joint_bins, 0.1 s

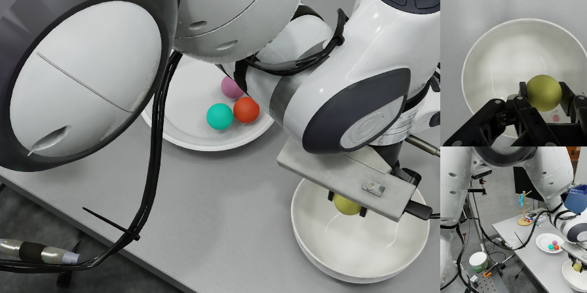R joints -11 29 -7 -121 6 150 -22, 548 -177 117, 0 0 -100, 1 100 0, 40. Camera 63 -280 893, 49 30 -82, 51 -86 0

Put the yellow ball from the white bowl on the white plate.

129 128 128 128 128 128 130 114
